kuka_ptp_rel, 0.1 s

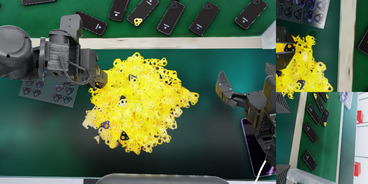R joints 31 -27 -17 -160 -57 64 -28, 372 -225 139, 80 14 -58, 18 -98 0, 108. L joints 89 122 70 -113 161 28 63, 354 160 40, -8 -11 -99, 3 -99 10, 18. Camera 153 3 870, 20 5 -98, 1 -100 -4

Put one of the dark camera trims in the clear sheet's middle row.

L: PTP_REL {A1 -1.13, A2 -3.31, A3 -0.36, A4 -0.22, A5 -2.48, A6 4.89, A7 -0.55}
L: GRIP(12.0)
